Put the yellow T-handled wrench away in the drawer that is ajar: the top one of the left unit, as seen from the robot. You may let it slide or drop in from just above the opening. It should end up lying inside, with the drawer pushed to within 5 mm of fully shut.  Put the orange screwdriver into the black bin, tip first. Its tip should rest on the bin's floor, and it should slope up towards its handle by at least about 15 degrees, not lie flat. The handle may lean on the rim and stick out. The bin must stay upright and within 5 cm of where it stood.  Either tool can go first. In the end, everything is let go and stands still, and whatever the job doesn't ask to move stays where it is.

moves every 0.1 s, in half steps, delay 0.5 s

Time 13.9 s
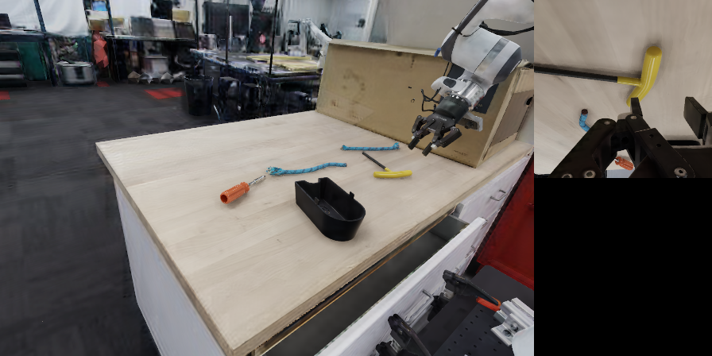C529 R618578450447581475541499409047e616470367

R503548510
R507532511
R507522513
R505516514
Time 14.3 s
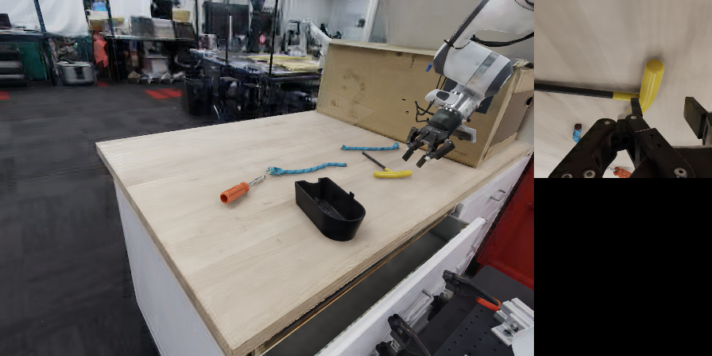C529 R615587447447581475542499409047e615471368

R505514514
R505514514
R505514514502502502460
R505514512502500502460
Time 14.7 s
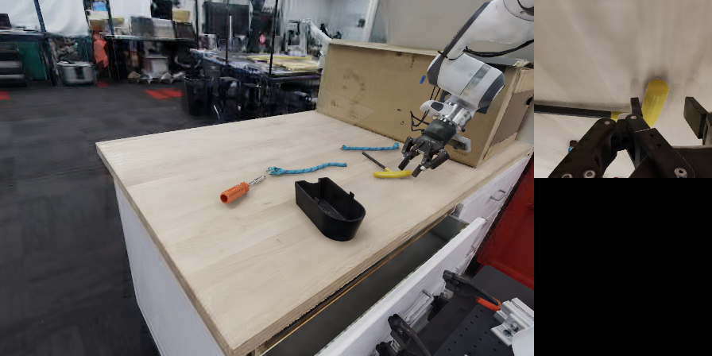C529 R614593446448581474542498409047e616472370

R503510510500500502460
R501506508500500500467e517504506
R501500506500500500477e518500502
R502500504500500498480
R504498498498498496481
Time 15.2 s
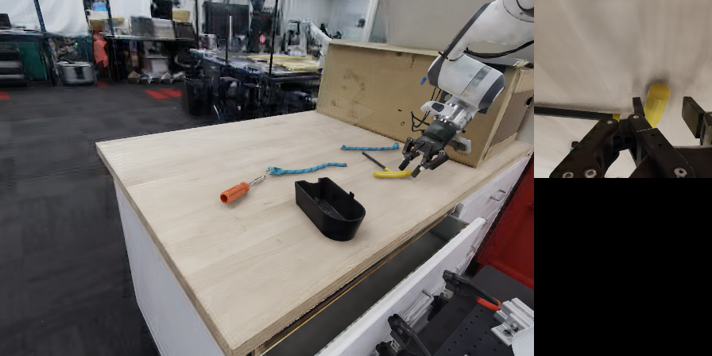C529 R615594447447581475541499409038e616473370

R504498496498498496481
R503488494
R503478494
R505454485497504492490e515464466
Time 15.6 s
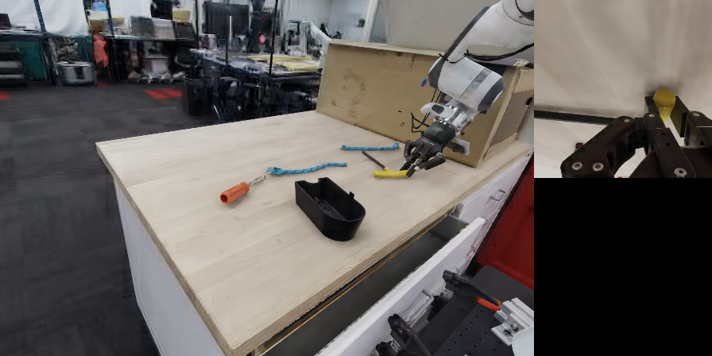C529 R615595449445580476541501409020e617474371

R504430477495510490490e516446446
R501406452494524481490
R498390426493536471490
R496388386490548459490
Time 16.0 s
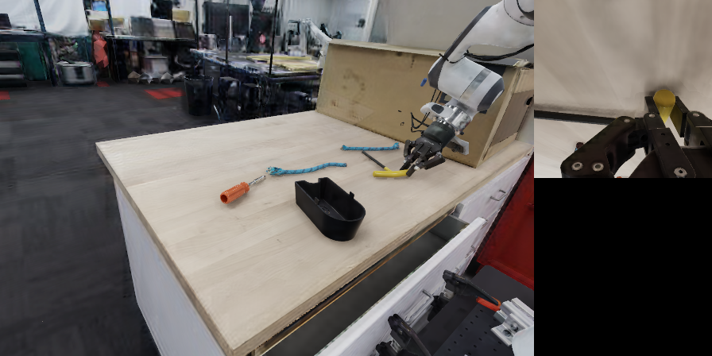C529 R615595449446580476542501409020e618474371

R489392356487558451490
R485404339487564449490
R480432365492548467490
R480442365493548469490
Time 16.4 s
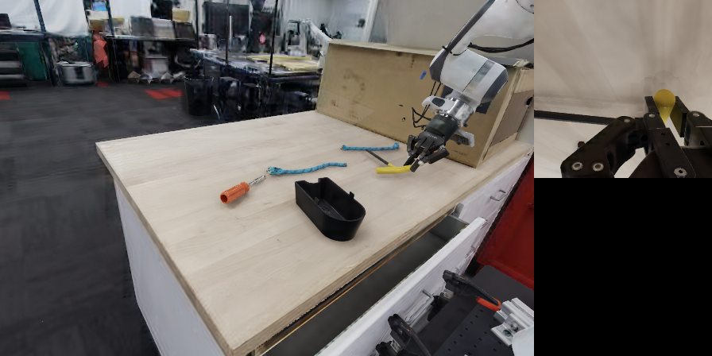C529 R617591449450583476539497408020e619471369

R489462397496538478490
R494468386493546469490
R495470372492554459490
R493478354489562449490
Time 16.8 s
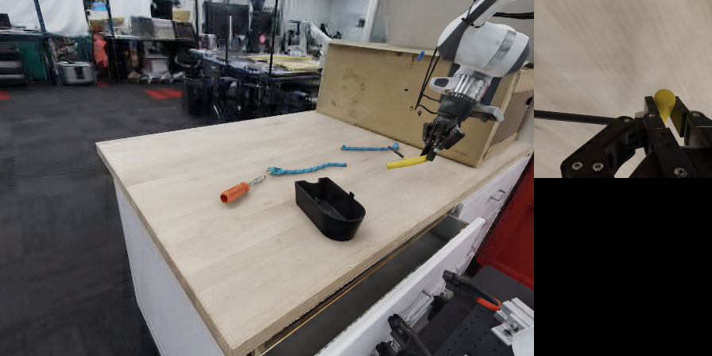C529 R619577437470593481512484402020e620455347

R492484342488566445490
R499492335488570443490
R509498336488570441490
R514502350488564445490
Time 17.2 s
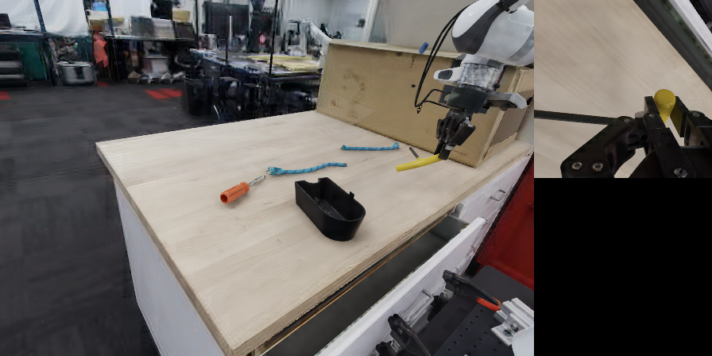C529 R619569421486597482484480403020e630449326

R516502364489558449490
R517502394490546459490
R516500418491536469490
R516498446494522481490
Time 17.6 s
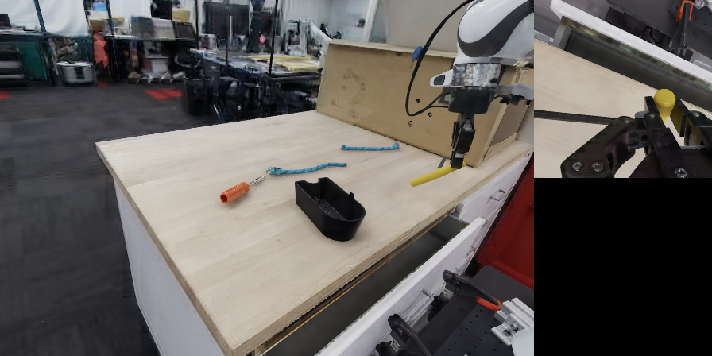C529 R618567405506597478454483413020e635447314

R516496462495514488490
R515496472497508492490
R513494474497506494490
R511494475495504494490
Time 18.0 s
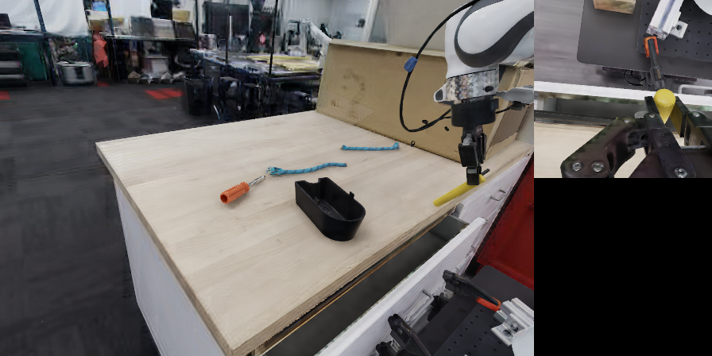C529 R618568386523592469428495431020e635448307

R509496475496502496490
R508496479
R505496485
R501498492
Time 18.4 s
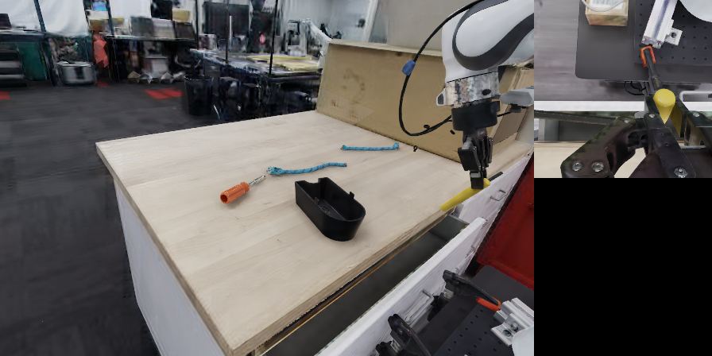C529 R618569383526590466422499438020e634448307

R500498496
hold
hold
hold
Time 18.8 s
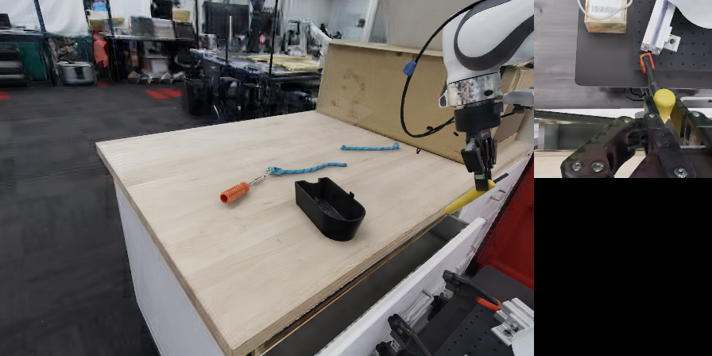C529 R620568380527589464421499438020e635448306

hold
R498514502
R498524502
R498554502
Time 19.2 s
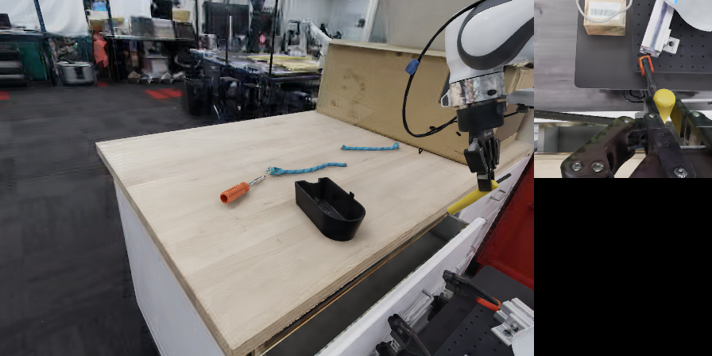C529 R620568379527589464421499439020e635448304

R497582506
R495602511
R494610515
R492604521
R489594525
R485586530
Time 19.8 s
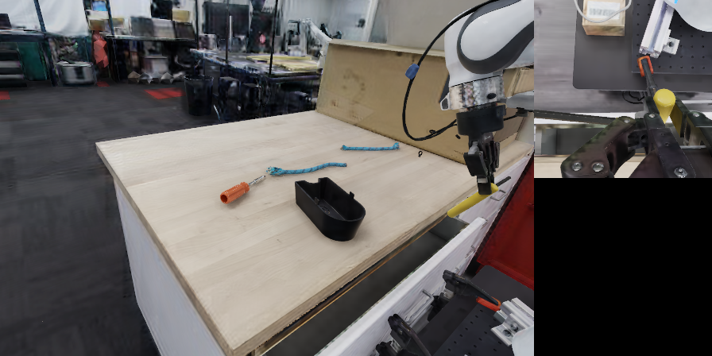C529 R620571379527589464421499438020e635448306

R481582532
R477574535
R475570535
R475564533503504506490
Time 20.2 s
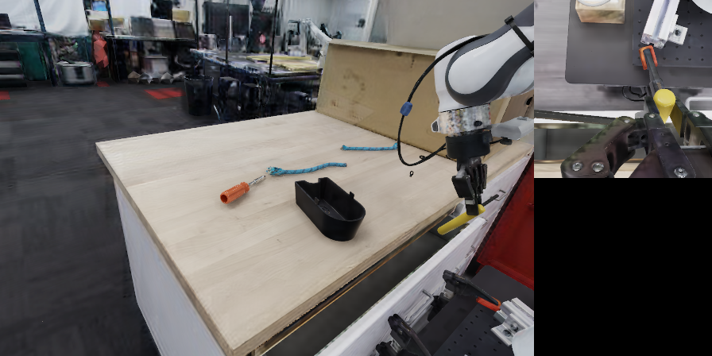C529 R619583379527589464421499438020e631447314

R477560529503506510490
R478554524508506517490
R482550522511504525490
R486546520515502533490
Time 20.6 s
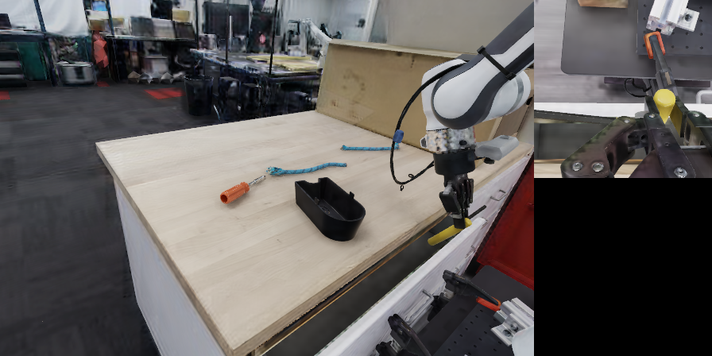C529 R618594381528589465422500437020e625448325

R492544515516502539490
R495540511518504540490
R497536510520504542490
R499530510522504540490
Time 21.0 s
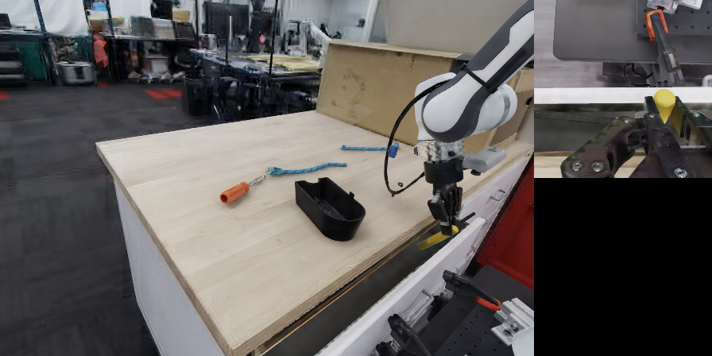C529 R615602385525591467421499438020e621450333

R503526510522504540490
R505522510524504538490
R507520511524506536490
R509520511524506534490
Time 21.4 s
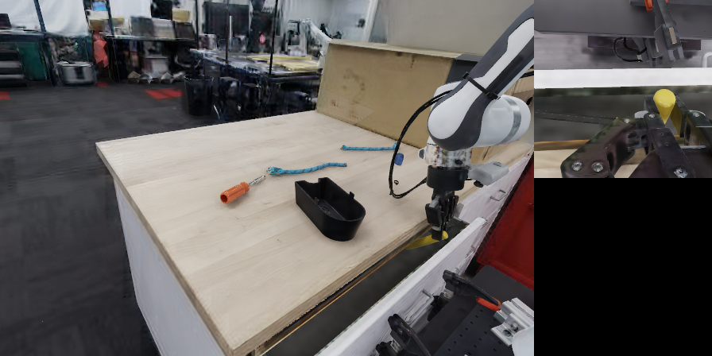C529 R612608387508596474421490439020e621450334

R511522513523506532490
R514528517523506528490
R514532521523506526490
R514530521516506518490
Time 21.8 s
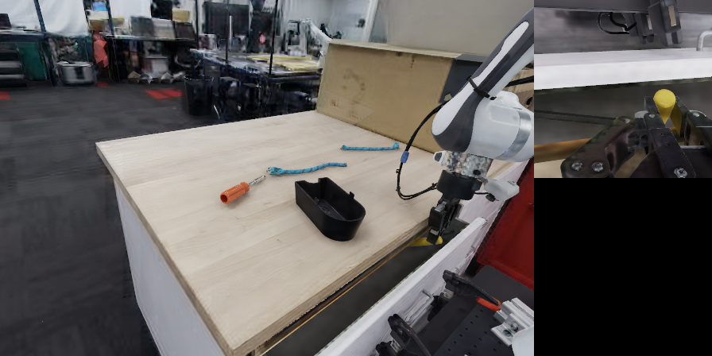C529 R610611388486598484422479441020e622450334

R510528521511504513490
R512522519507502507490
R512518515506500501490
R511514513504500500521
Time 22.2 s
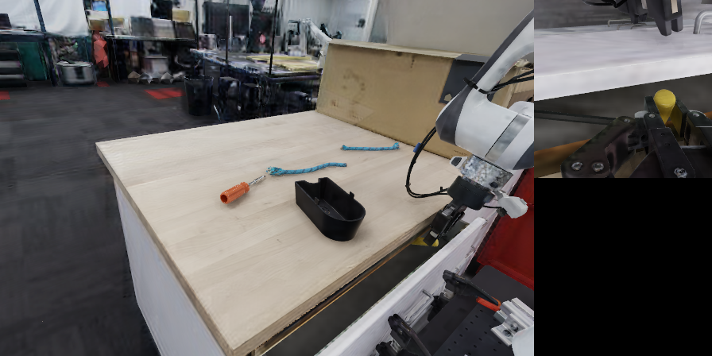C529 R609612388469595494424471442020e622451336

R513512511504500500521
R513512509504502500521
R515512506504502500512
R515512505
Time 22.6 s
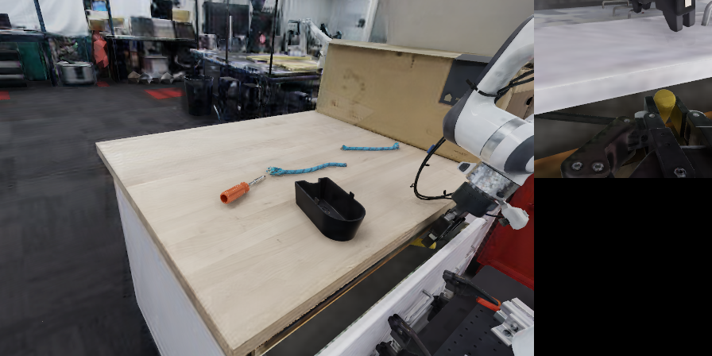C529 R609615389460592500425468442020e622452340

R512510503
R510500501498498496500
R508492499495498494500
R514472497491496491500
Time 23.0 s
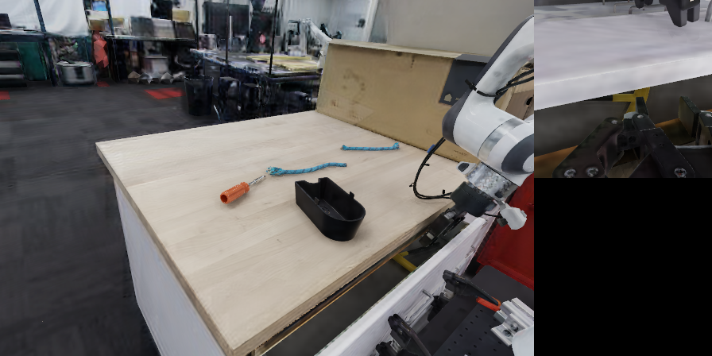C529 R608615390459591501425468442039e622453341

R519454494485496488500
R526432495482496484500
R525414493482498484500
R517418488485500488500
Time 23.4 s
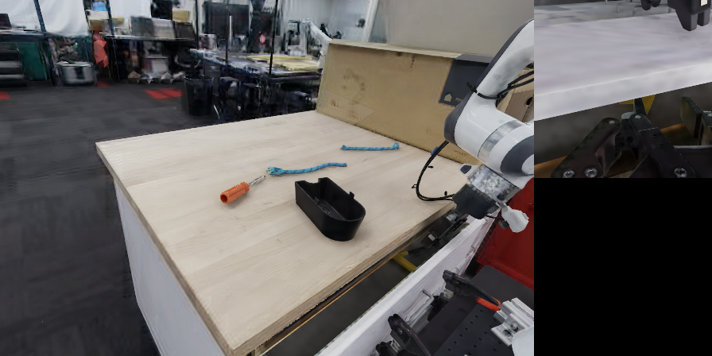C529 R610616391460591502426468441040e622453343

R512428483489502491500
R506450477493502495500
R501468476494504499500
R498480476
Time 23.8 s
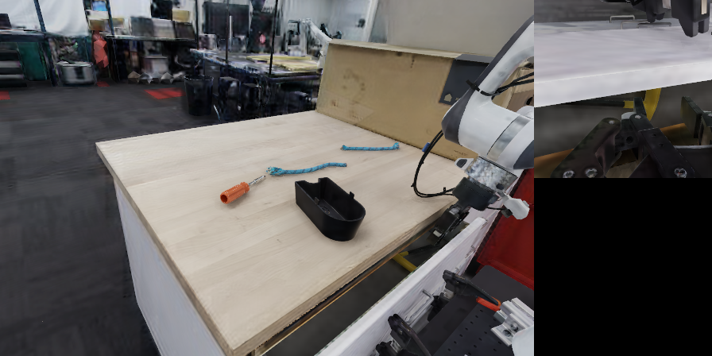C529 R614613391467594492427469440040e624452339

R498486480
R498488482
R498488482
R499488486
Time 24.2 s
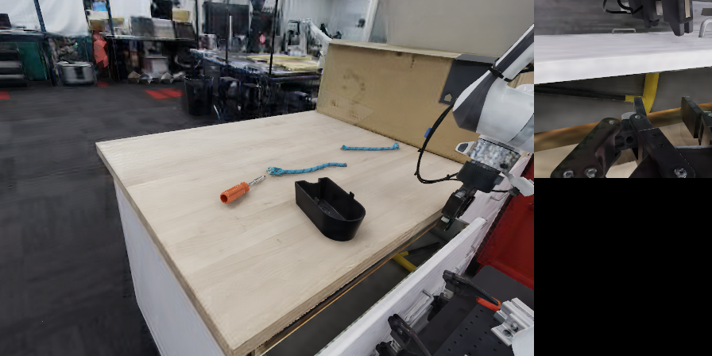C529 R616605392471595488426470440040e627449330

R497490490
R495492494
R496496498
R496500500
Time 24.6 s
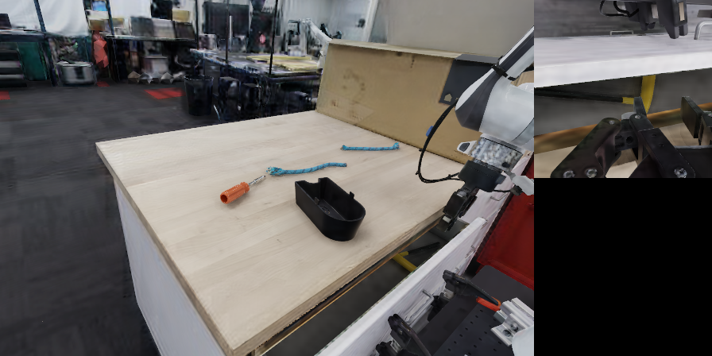C529 R616604391471595487426469441040e628449329

hold
R498504502
R500504502
R502504502
